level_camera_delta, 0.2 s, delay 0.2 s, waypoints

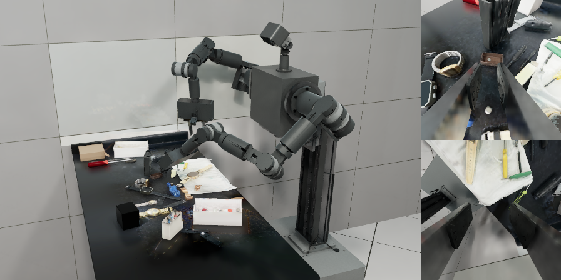R -60 658 1905, 4 99 16, -96 0 27, 50. L -195 754 1716, -56 68 48, 64 -1 77, 19. Camera 811, 0 34 94, 100 0 0

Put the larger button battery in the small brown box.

R500502501500500500501 L530516473490493490501
